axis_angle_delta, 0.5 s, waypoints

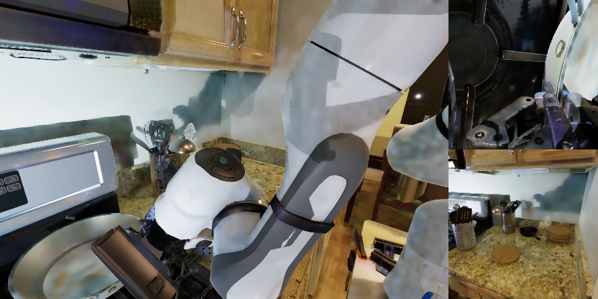R 488 404 62, 56 16 -81, 78 23 58, 8. Camera 120 567 452, 59 -74 -31, -78 -63 2

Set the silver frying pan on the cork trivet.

position: -4.0 3.2 14.4; rotation: -0.13 0.40 0.91 4.7; gripper: 0.0
